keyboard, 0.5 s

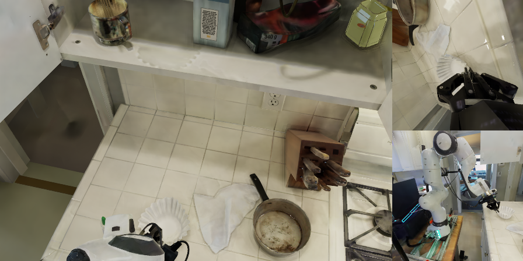R -108 940 360, 32 83 46, -54 56 -63, 8. Camera 985, 0 78 63, 100 0 0

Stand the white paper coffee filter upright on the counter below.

> d1 f1
